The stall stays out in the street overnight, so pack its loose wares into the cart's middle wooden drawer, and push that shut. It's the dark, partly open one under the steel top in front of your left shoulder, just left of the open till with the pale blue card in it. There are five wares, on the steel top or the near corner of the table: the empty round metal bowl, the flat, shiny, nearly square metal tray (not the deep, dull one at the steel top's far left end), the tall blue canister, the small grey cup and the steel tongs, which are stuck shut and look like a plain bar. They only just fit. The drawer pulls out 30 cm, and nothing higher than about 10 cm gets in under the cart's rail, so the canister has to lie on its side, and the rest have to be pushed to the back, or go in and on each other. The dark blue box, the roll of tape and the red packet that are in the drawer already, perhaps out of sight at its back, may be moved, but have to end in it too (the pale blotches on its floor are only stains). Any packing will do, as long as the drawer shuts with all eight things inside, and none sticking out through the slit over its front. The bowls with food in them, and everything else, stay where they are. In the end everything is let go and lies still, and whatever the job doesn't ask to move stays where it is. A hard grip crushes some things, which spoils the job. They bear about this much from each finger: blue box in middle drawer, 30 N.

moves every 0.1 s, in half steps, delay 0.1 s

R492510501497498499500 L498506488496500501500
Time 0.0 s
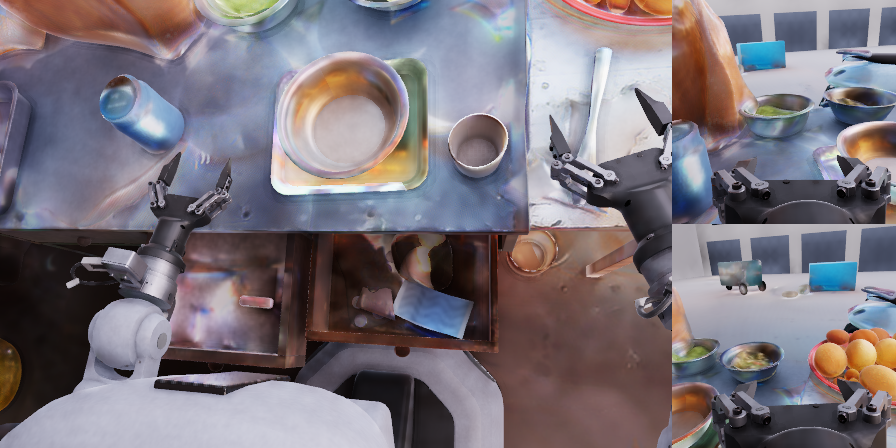C570 R534644317478527594597500523090e540651162 L400677326516526595598502483090e373656164

R484518501497498497500 L495512477490498501500
R471534501494496494490e534466487 L490520457484496501500e461466477
R460542500493492492490e544454488 L488524445480496502500e453454471
R453550498491490492486 L492528437478500503500
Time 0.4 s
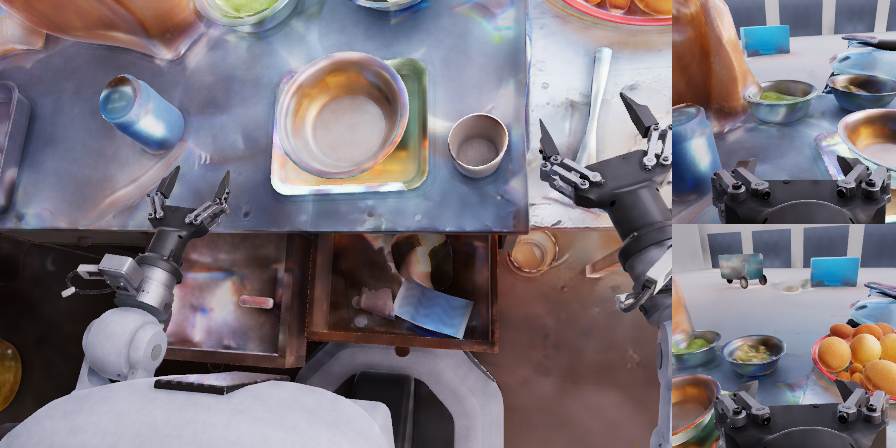C570 R531648317477530593597498524084e543648161 L398681320514535593599501485090e370652161

R456550500491492492491 L491526440478498503500
R456548500491494492488e540470506 L487528441478496503500
R454546500491492492491e548466512 L489526440478496503500e467456477
R451550497489490493488 L487530441478496503500e461456483
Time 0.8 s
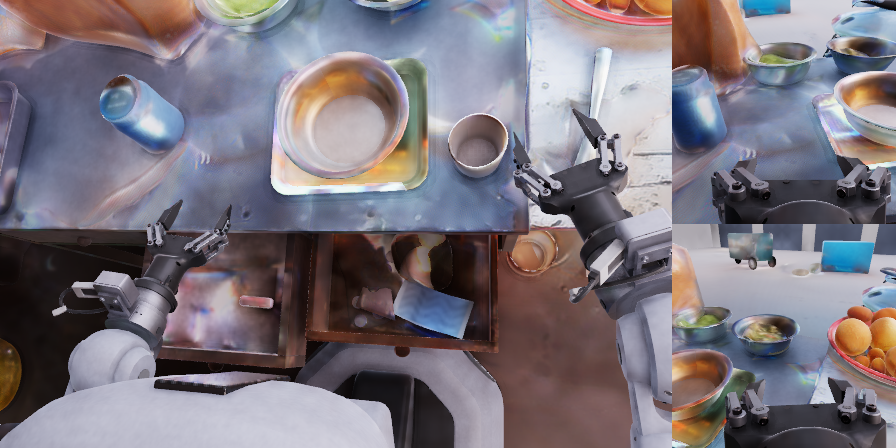C570 R522658317475537589595494529069e550643162 L395687307511550586599500487090e367644155

R456548500491492492491 L492532444480498502500
R456548502491494492488e540482527 L490536444480496502492
R458550501491494492491e547476533 L489536447480496502492e478470490
R455550498491490492488 L490540449479496500485e469472495
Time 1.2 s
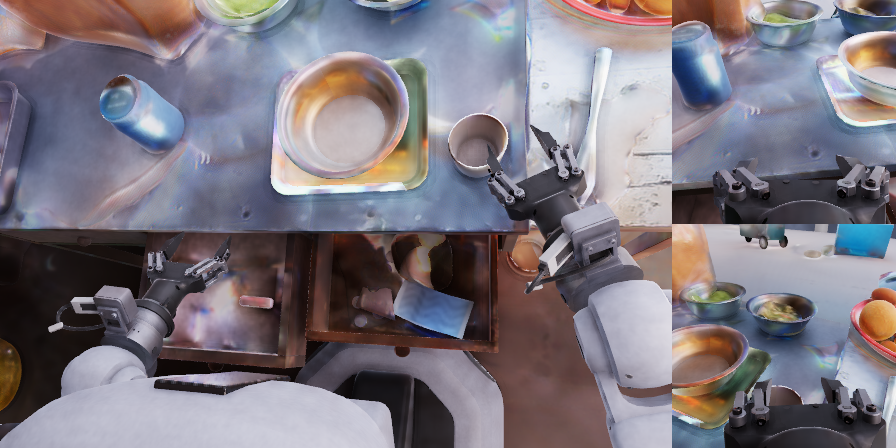C570 R514668317473544586593490534055e557640167 L393695296508563577599500490086e363637151

R456550500491492492492 L494544449480498502489
R458548501491494492488 L492544450480498502483
R456548502491492492491e535492550 L492548450480498502488e479482500
R458548501491492492487e539488557 L488550451482496502484e470482505
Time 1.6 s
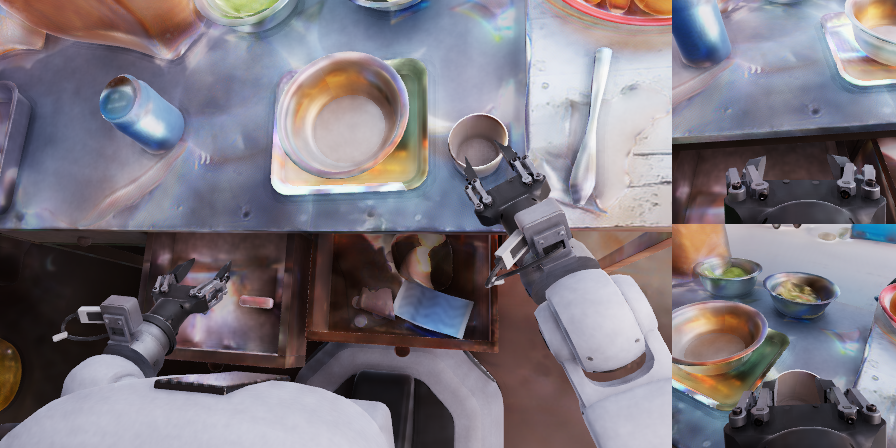C570 R505678317472551581591487540041e562640174 L391704285506574567600500492067e360633150

R458550501491492492491 L492552450480498502489
R473530500494496496495 L494532468488498502493
R492508501e522484522 L496524476492498501489e468490512
Re529470518 L494530468487498500490e457486518
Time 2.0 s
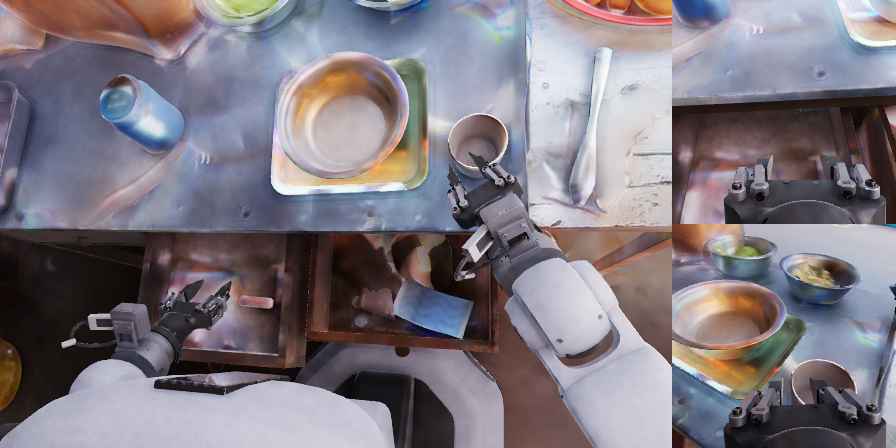C570 R499686318471556578589485544030e567640182 L390712278504581559600500494053e356631151

L496532468486500502493
L496518482492500502500
Re519478515 L498514488496500499490e464490520
Re528468520 L498516486494498500490e454486526
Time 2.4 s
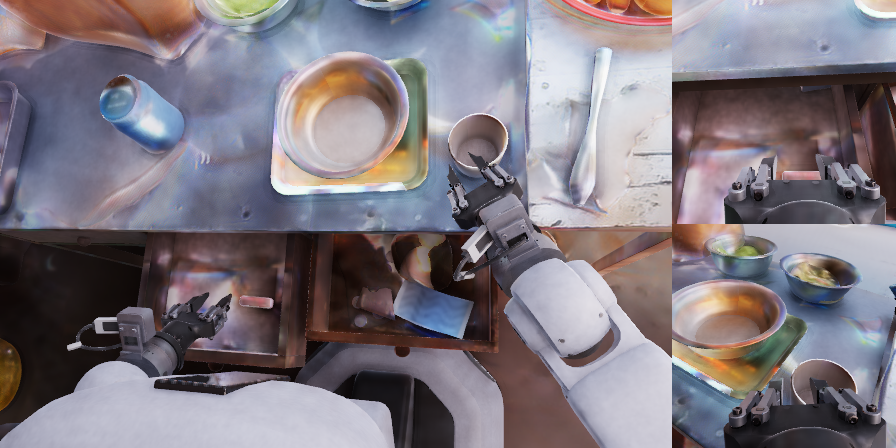C570 R499686318471556578589485544030e570636184 L389716273503585553600500495043e351630153

L496518482494500502493
L500512487496500501500
L496512487494500502500e466490524
Re526466523 L496512489e455488531
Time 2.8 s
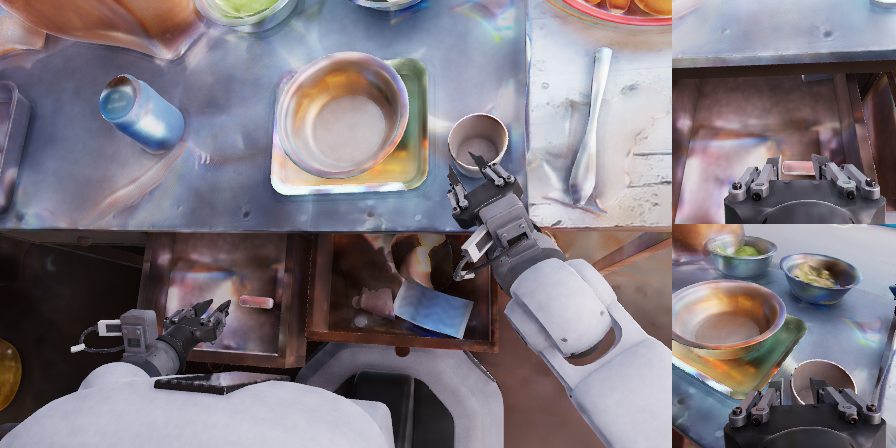C570 R498686318471556577589485544030e572633187 L389719270502587550600500496035e346628156

Re529462526 L498510492496502501500
L499512490
L499506496e475494521
Le475494521
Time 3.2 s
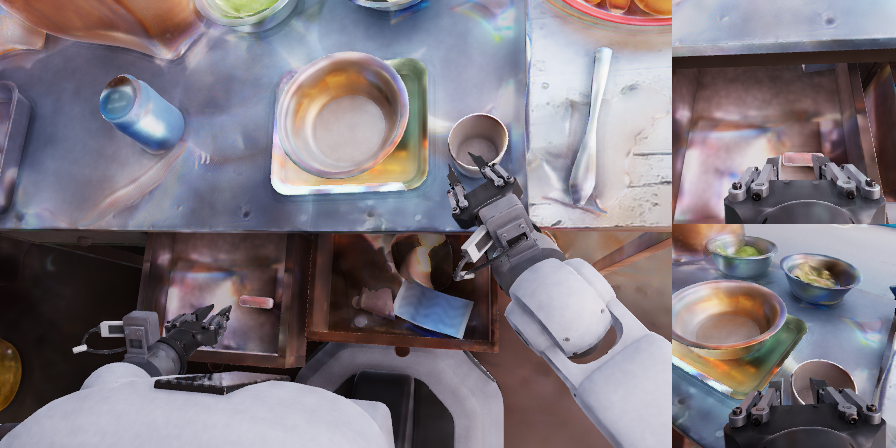C570 R498686318471556577588485544030e575630189 L388721268502588548600501496035e341627160

hold
hold
hold
hold
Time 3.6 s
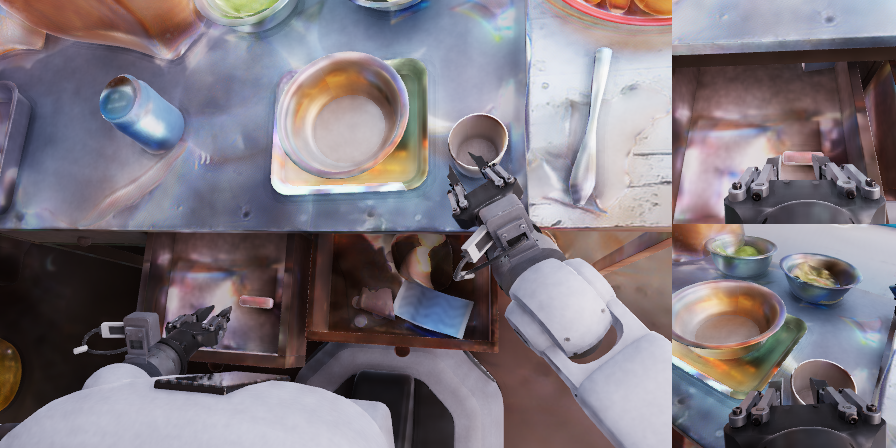C570 R499686318471556577589485544030e575629189 L388721268502588548600501495035e338626162

hold
hold
R496510508 L500512494
R492518515 L502524487
R492534521 L506544473e476494523
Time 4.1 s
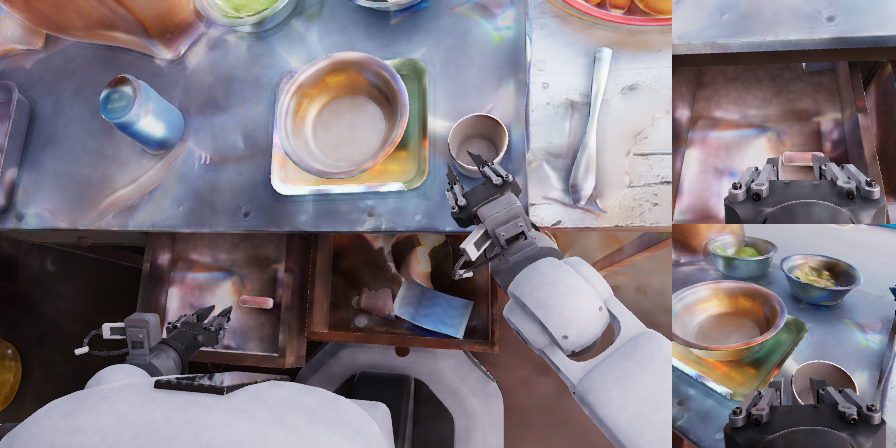C570 R498686319471556578589485544030e575631191 L388723267501588548600501496035e337626162

R490542526e491530530 L507558464e475496527
R491544524e493522532 L507564458
R494538521 L507562458
R495534518 L506550454
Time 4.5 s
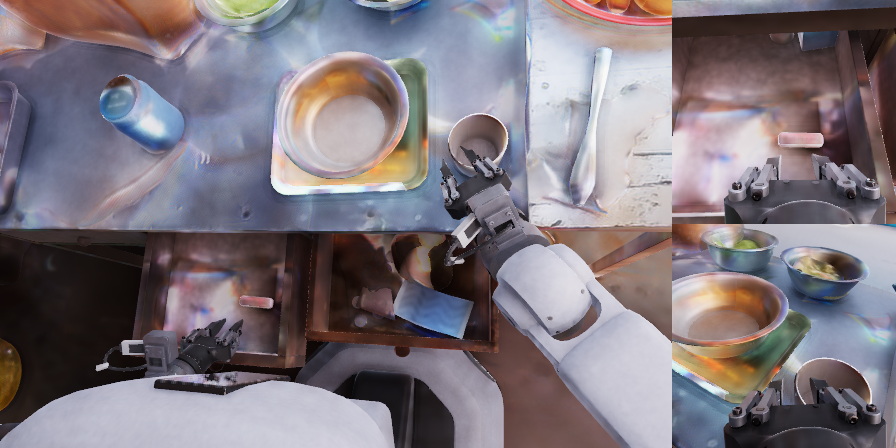C570 R496694323471556578589485544030e573636195 L389733261501587549600501495035e335625165

R496532514 L505540450
R498518507500500500470 L504526442500500500500
R501508502500500500470e508492512 L503516438
R500502500500500500482e511488513 L501510439499500498500
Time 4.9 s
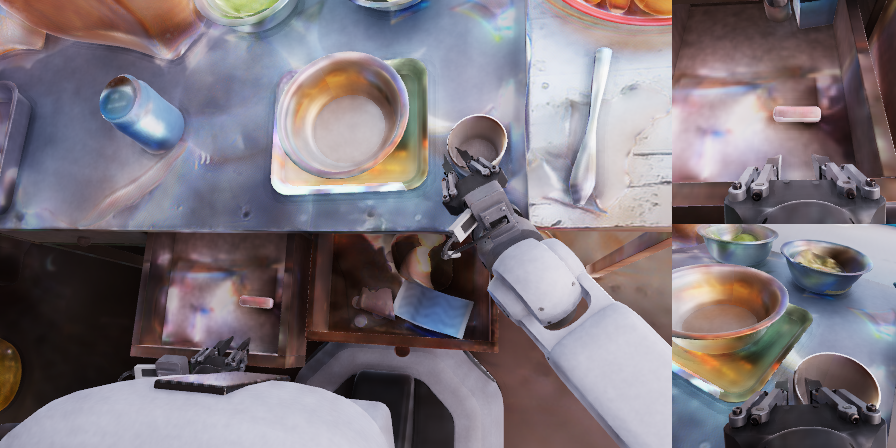C570 R495698326471556578589485544016e571640197 L390739253501586550600501495035e336623163

R502504499499500498489 L501508439499500498500
R502504499498500501489 L499508446
R502504499498500501488 L500508456
R500488500 L500514481
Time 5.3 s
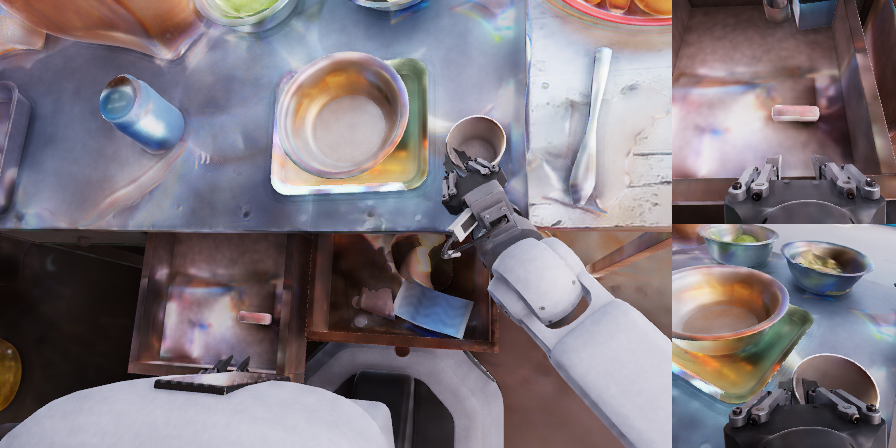C570 R495698326471556578589485544013e573638199 L390740244502586551600500496035e336618160

R498472501e514480512 L501518502496500501500
R495444504e520472517 L503526522494500500500
R490424508 L505532534494500500500
R490444508 L501520529
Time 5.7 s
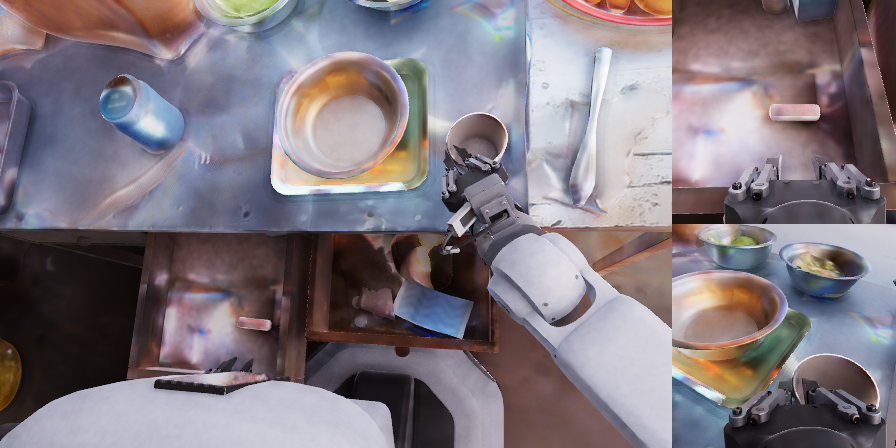C570 R495692325471557577589486544013e575635201 L390744245502588548600501495035e337622161

R484450509 L502518525
R477450507e507492529 L504528526496500499500
R463440516e505500541 L503524537
R456450514 L504516545
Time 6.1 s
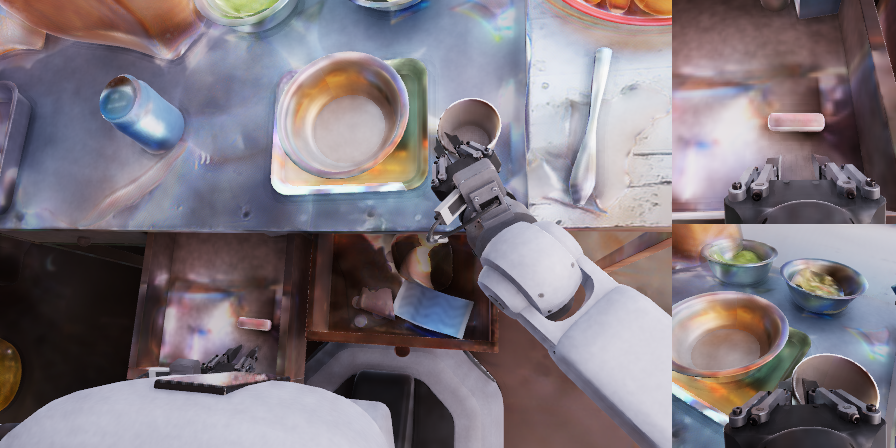C570 R492683327472557577589486543013e575635205 L391749251501589546600501495035e339629164

R446462515 L503508549504500499500
R440468517e477536554 L504502558508500499500
R435480519e480528567 L506500563513498500500
R430484523 L507500567515500499500
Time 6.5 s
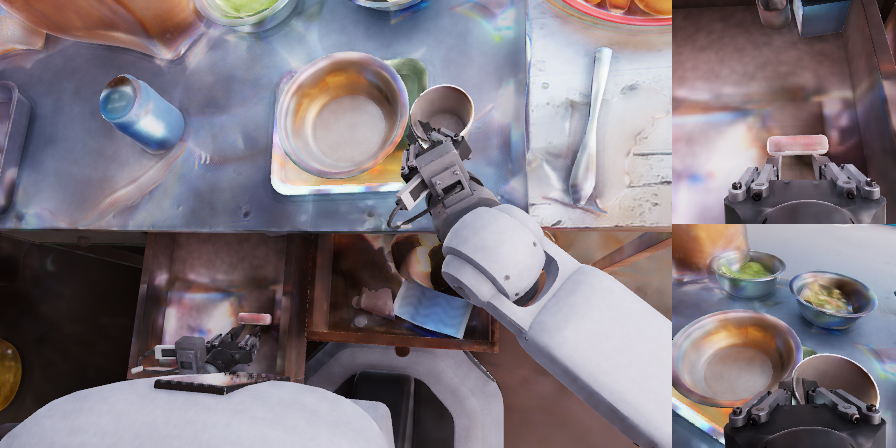C570 R482677330472557577589485543013e571641214 L391751262501587550600501495035e341636167

R427490521 L507500567514500498500
R430490523e478506587 L505500568515500499500
R431494522e474506582 L507500567515500499500
R431496522 L508502565516500497500
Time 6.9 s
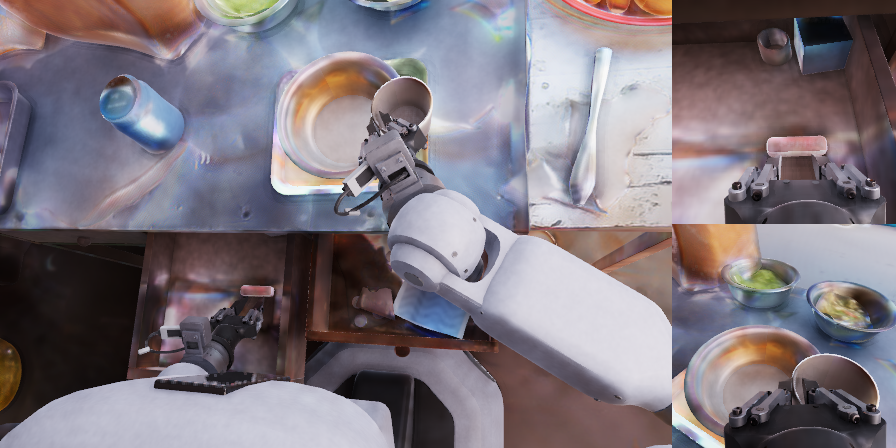C570 R468676334471557577589486544013e566646230 L392750276502581559600501496035e343642171

R433502522 L505500561516500499500
R435508519e459514562 L503502556516500499500
R442510521e464506558 L506502551516500499500e522526510
R451510518 L503504541513500500500e521524508
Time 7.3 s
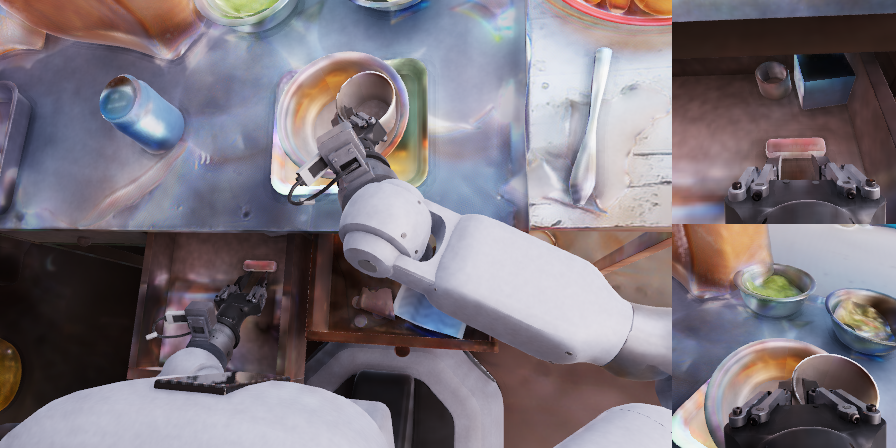C570 R454677338471556577589486544013e557649242 L393750289503573568600500495035e345648175

R461510515 L502502533508498499500
R480504509e496482533 L500500519
R485504507e504472539 L502500506
R487504511
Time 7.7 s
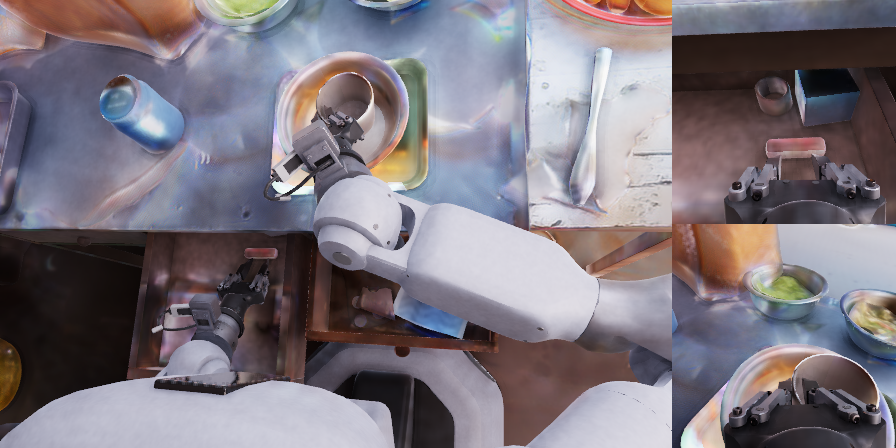C570 R448679341471556577589486544013e553650250 L394750294503569572600501496035e348651176

R481508506
R483504507e498478532
R488502508e504468539
R490502509
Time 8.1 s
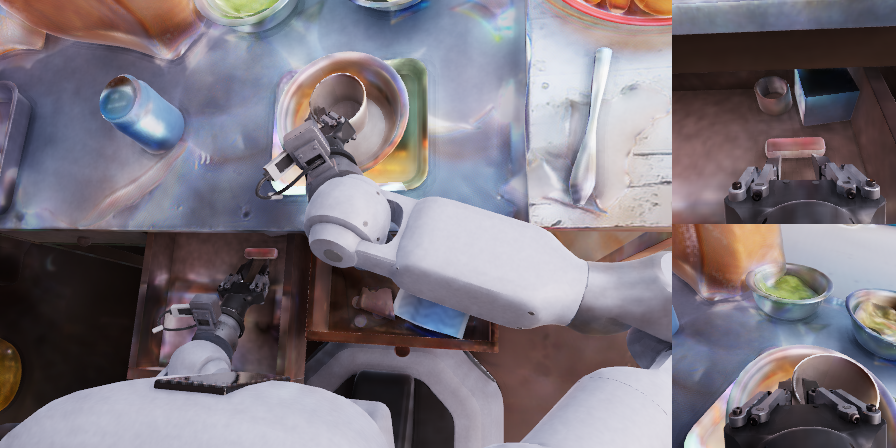C570 R444681342471557577589486544013e552647255 L394750294503569572600500496035e348651176

R489506506
R487502504e499476530
R493498504e504472526
R499496504
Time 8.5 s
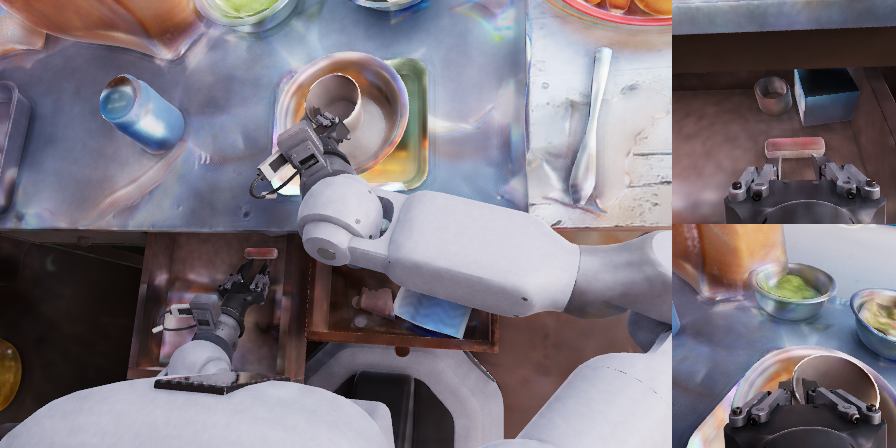C570 R442682342471557577589486544013e551644259 L394750294503569572600500496035e348651176

R503498503
R503498503
R503496503
hold
